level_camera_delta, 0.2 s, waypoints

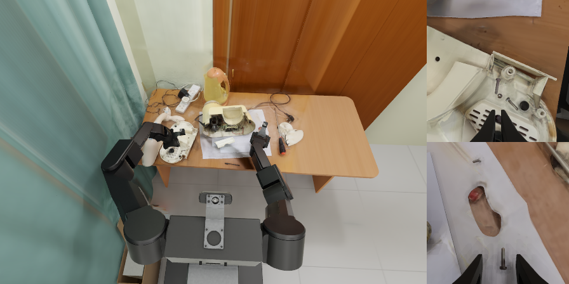R 279 1166 785, 27 70 66, 93 0 -38, 29. L -198 1110 696, 46 89 9, 15 3 -99, 5. Camera 1194, 0 84 54, 100 0 0

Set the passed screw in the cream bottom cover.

R504508497499500500501 L513520496497501499496
